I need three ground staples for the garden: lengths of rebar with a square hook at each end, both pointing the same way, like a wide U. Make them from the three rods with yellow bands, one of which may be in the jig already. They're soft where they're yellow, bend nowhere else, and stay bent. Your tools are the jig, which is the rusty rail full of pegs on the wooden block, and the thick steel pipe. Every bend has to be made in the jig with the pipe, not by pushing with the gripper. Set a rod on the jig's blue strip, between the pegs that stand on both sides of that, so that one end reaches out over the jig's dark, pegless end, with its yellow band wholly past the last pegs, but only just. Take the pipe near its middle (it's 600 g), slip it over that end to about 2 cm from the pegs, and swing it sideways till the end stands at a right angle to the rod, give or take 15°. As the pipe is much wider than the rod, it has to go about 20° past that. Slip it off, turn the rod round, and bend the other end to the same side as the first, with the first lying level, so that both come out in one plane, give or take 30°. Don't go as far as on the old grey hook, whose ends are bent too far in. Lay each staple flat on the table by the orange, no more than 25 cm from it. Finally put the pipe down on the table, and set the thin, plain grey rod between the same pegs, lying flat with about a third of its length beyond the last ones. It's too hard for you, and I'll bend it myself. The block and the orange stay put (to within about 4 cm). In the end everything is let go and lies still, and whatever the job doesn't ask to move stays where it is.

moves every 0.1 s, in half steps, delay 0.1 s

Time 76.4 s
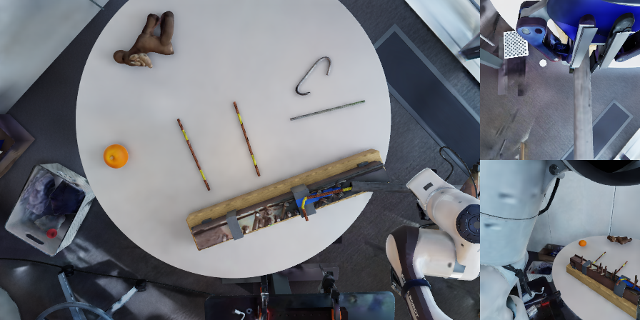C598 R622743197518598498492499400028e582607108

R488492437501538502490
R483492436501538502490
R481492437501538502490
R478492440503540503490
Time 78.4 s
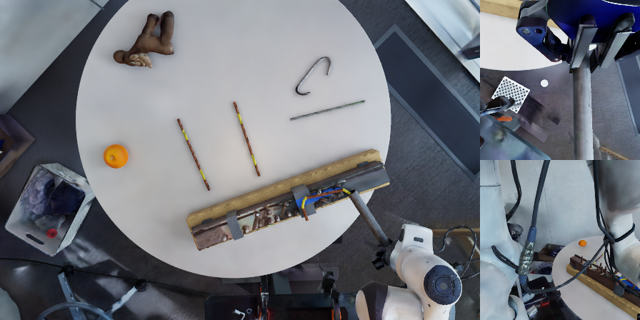C598 R599743155510598484414500449028e567592090

R443486475502540501490
R436486475502544501490
R430486475502546501490
R427486478502548501490
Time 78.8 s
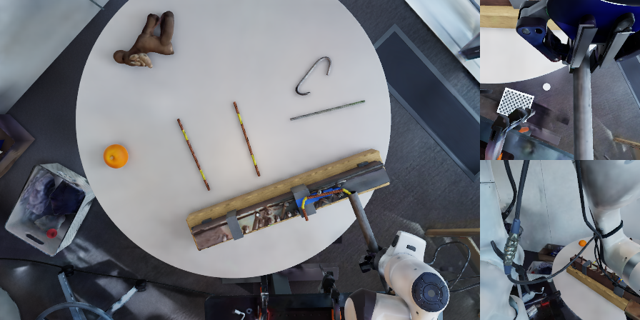C598 R589743150506598482405500470028e564591087

R430486483502544501490
R438486487502538501490
R457486494502528501490
R463486496501524502490
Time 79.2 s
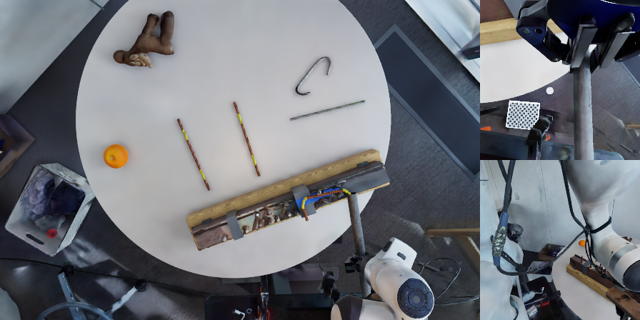C598 R581742148503598482401501487028e561589085

R466486498501520502490
R468488499501520502490
R468488499501518502490
R471488500499518504490
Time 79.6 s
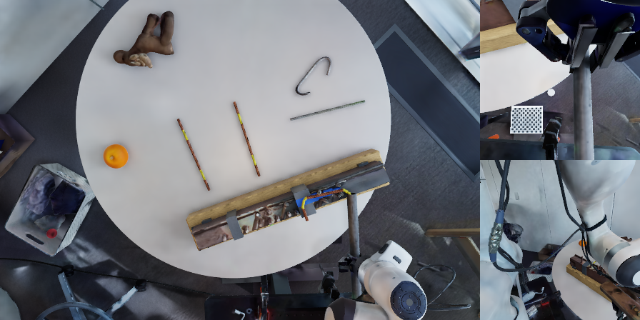C598 R578742147502598483400501494028e560589083

R473490500499516504490
R473490500499516502490
R475488499499516502490
R479488500499512502490
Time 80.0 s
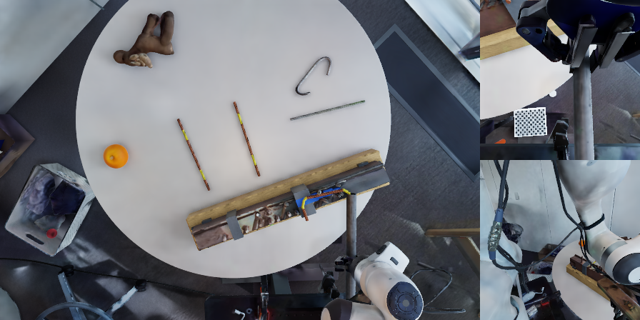C598 R575742147501598483400501500028e559589083

R484488501499510502490
R487490500499508502490
R488490501499506502490
R490490501499506502490
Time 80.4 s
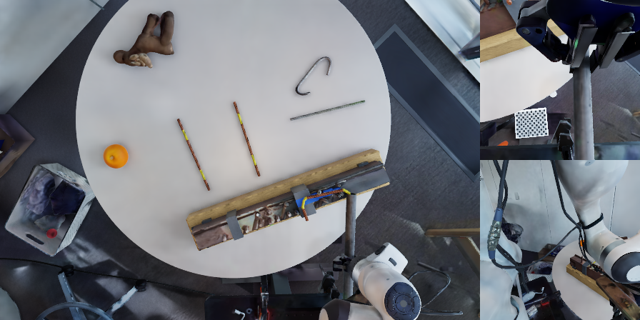C598 R575742147501598483400501501028e559589083

R490490501499506502490
R492490500
R494490502
R498492501
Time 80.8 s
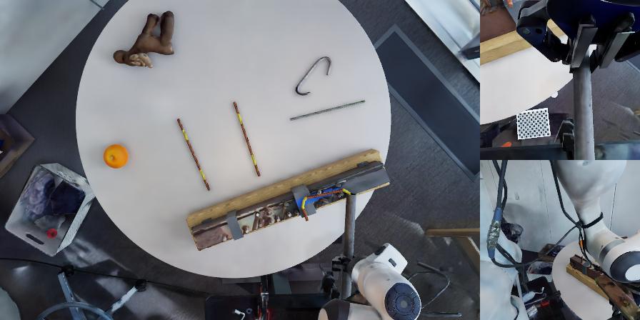C598 R573741147500598483400500503028e558589082

R500494500
R501498502
hold
hold
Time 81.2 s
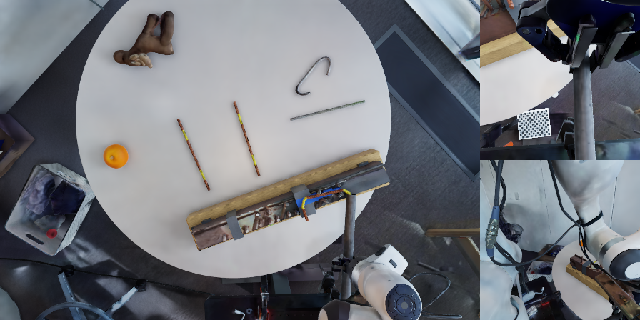C598 R573741147500598483400500504028e558588081

hold
hold
hold
hold
hold
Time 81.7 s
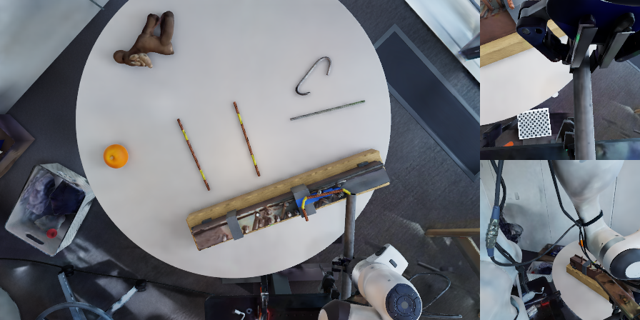C598 R573740147500598482400500504028e558588081

hold
R505504490501494502490
R509506481502488501490
R516506468502482501490
R524506460502476501490
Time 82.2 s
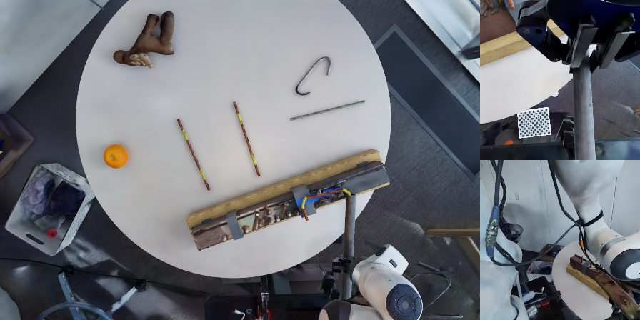C598 R574741146499598481400500502028e558588081

R533502457504472501490
R543500454506470498490
R550498456508470498490
R554496457508468498490
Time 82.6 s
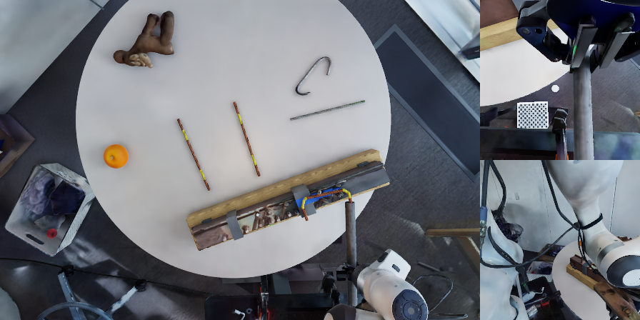C598 R579742138500598480400498490028e559588079

R563492465510464497490
R569490473509460495490
R573488479509458495490
R570488484510460497490
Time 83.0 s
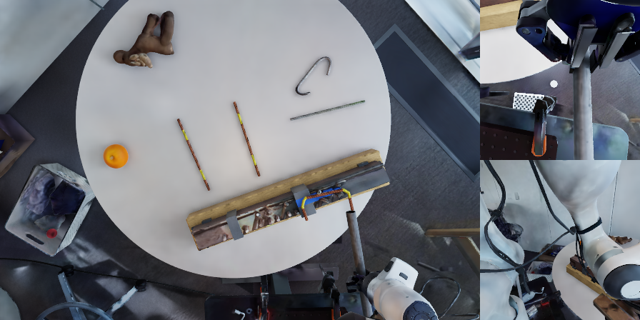C598 R586742134502598480403497477028e559587076

R555490490510468497490
R544462495510474497490
R535434498510476497490
R525436499509480495490
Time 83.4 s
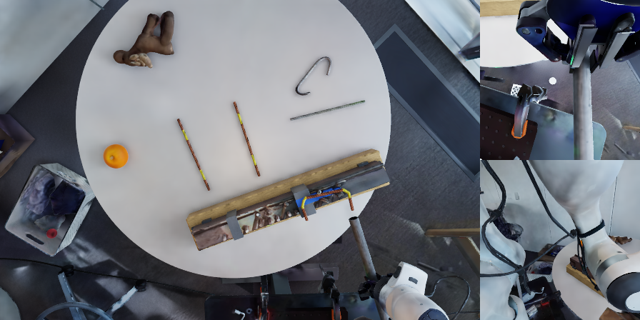C598 R593739132504598481406497466028e559587073

R518450499509486495490
R510470499507490496490
R505486496506492498490
R505492496504492499490
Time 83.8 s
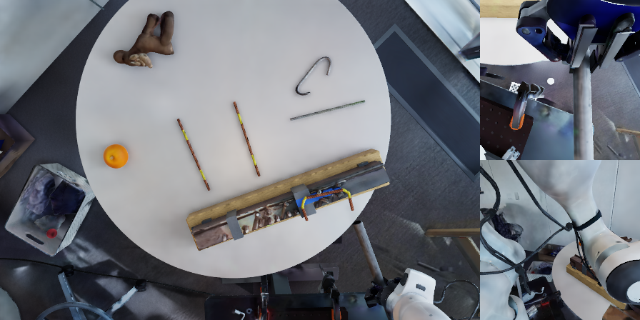C598 R594733132506598482407498463028e556586067

R506494500506492498490
R505494503506494498490
R504494505506496498490
R502498506
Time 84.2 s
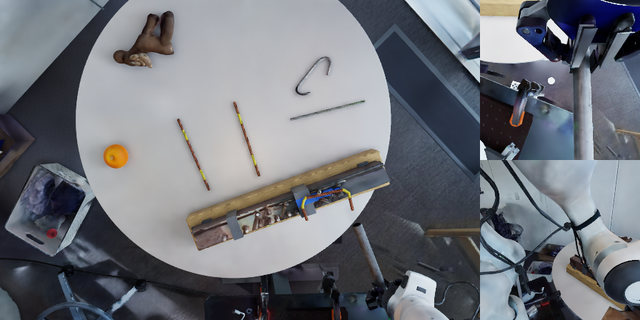C598 R595733131506598484408499461028e555586066

R500500506
R499502504
hold
hold
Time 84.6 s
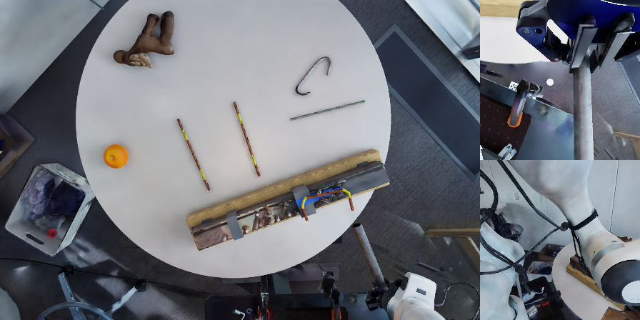C598 R595733132506599485409500460028e555586065

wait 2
R498488513498508501490
R491474528498516501490
R484442559498532501490
R472416583498544501490
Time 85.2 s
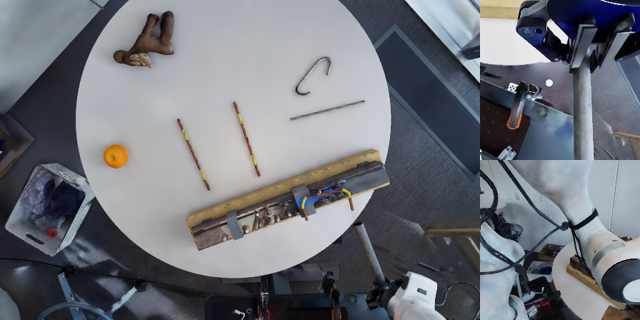C598 R595731134507599485407501464028e555586065

R463402607499552502490
R455400617499556502490
R454422614497554505490
R454446607495550506490
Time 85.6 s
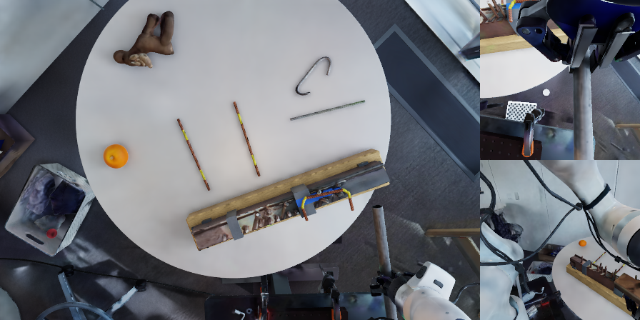C598 R591715151504599487400503491028e554586066

R456468598493546506490
R457490600492544509490
R456502605492542509490
R455508609492542509490
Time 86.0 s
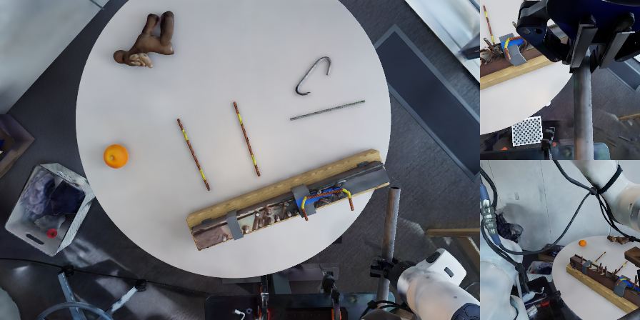C598 R587711164502599487401504511028e556587072

R462510584492532509490
R460510585493532510490
R459510589493536510490
R455508601493540510490
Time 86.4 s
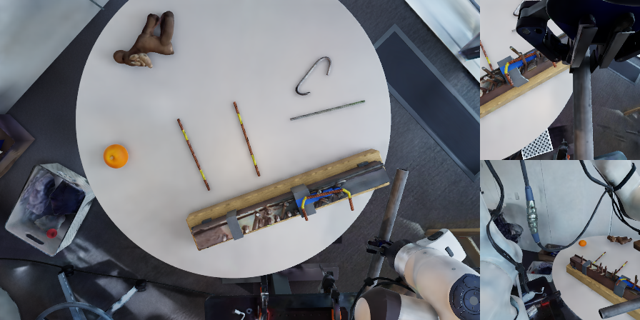C598 R584711175500599488403503526028e559588081

R458510583493530510490
R456512586493530510490
R453514589493534510490
R450512600493540510490
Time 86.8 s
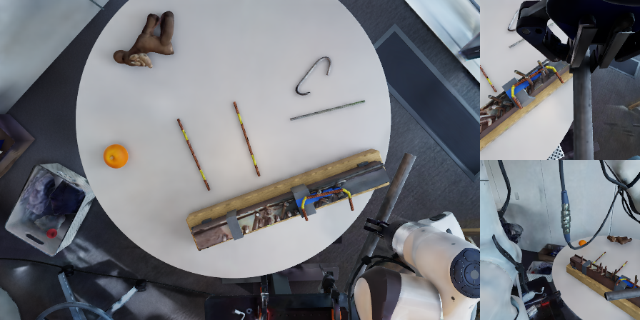C598 R581710186498599489408502539028e561591089

R455512580493532510490
R454514584491532511490
R455516588491534511490
R450516600493538510490
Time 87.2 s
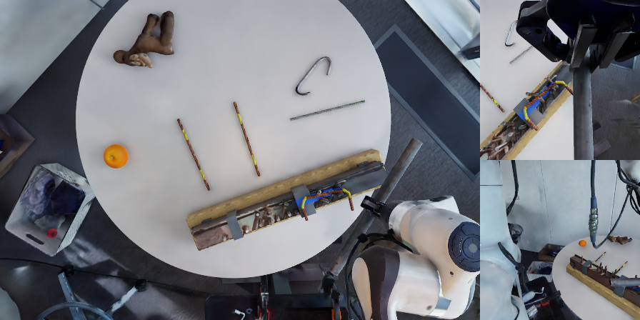C598 R578710196496599489414502550028e562594095

R455518580493530510490
R454530578493532510490
R455540580491538511490
R455544580491540511490
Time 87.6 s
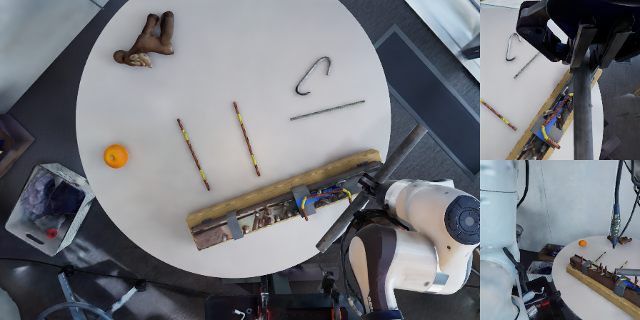C598 R574711207494599491422501563028e564599103

R455562580491542513490
R458578577493544512490
R462584570493542510490
R465596565495542510490
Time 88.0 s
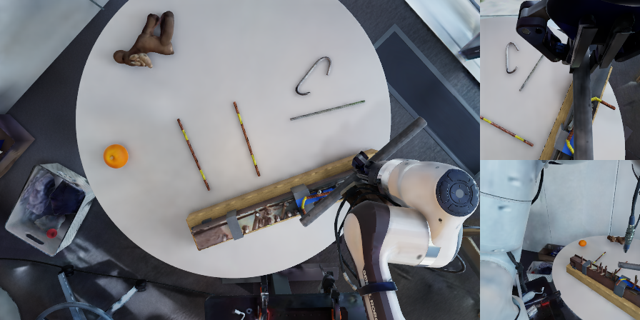C598 R571718216491599491435501576028e565605112

R466602562496542509490
R466608560496542509490
R470586546496532509490
R469588544496532509490
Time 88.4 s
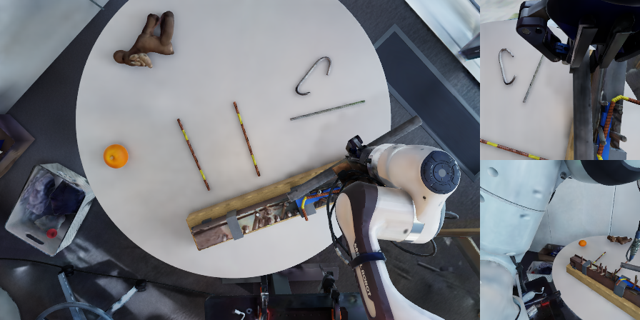C598 R569730223490599493449501586028e565612119

R470592546496536509490
R468600549496540509490
R470586540496532509490
R470592540496534509490
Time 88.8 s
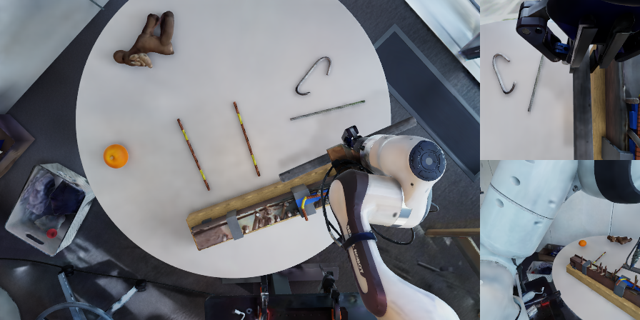C598 R567740228488599495461500592028e565618125

R471598542496536509490
R469602544496538507490
R471610542496536507490
R470610538496532507490
